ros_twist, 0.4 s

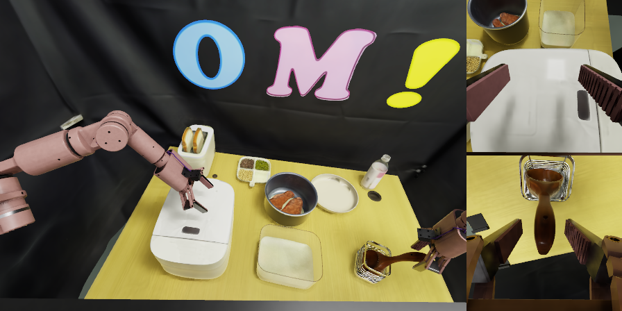R 302 -527 188, 0 0 -100, 91 -42 0, 56. L 442 75 263, -7 -57 -82, -99 12 1, 81. Base. Camera 60 -1 841, 70 0 -71, 1 -100 0

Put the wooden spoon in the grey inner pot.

right_twist: {linear: {x: 0.000, y: 0.001, z: -0.003}, angular: {x: 0.00, y: 0.00, z: 0.00}}
right_gripper: {position: 0.000}
left_twist: {linear: {x: 0.000, y: 0.000, z: 0.000}, angular: {x: 0.00, y: 0.00, z: 0.00}}
left_gripper: {position: 0.081}
cmd_vel: {linear: {x: 0.000, y: 0.000}, angular: {z: 0.000}}
